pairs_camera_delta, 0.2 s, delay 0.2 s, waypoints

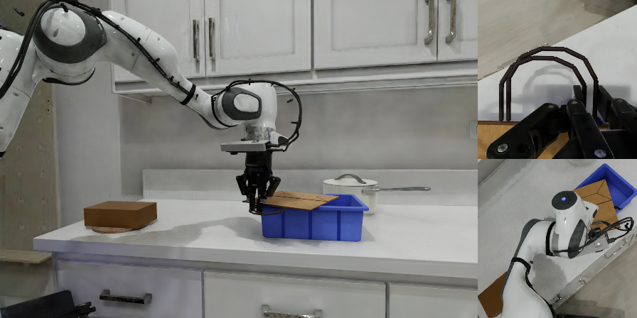R 47 134 789, -7 100 -7, -80 -1 60, 14. Camera 267, -2 -100 -5

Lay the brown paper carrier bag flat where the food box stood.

position x=+3 y=+0 z=+1 rotation rx=+0.3 ry=-0.3 rz=+0.1 grip=-14
